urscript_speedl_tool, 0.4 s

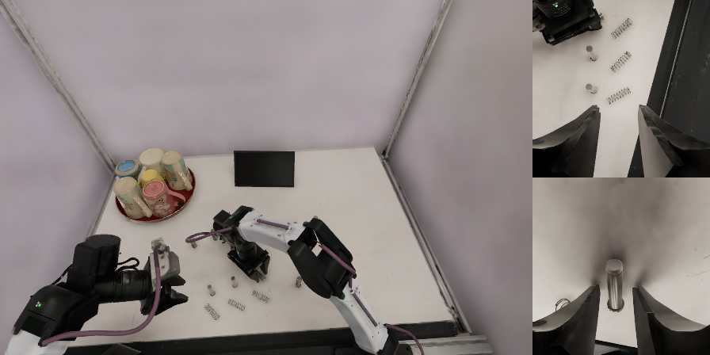R -48 846 350, 5 100 -4, 70 -1 71, 32. L -209 637 229, 79 55 27, 33 -1 -94, 36. Camera 859, -2 75 66, 100 3 0

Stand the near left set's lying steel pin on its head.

speedl(in_tool([-0.001, 0.001, -0.004, 0.01, 0.01, 0.00]), a=5) # right
rq_move(195) # right
speedl(in_tool([0.000, 0.000, 0.000, 0.00, 0.00, 0.00]), a=5) # left
rq_move(148) # left
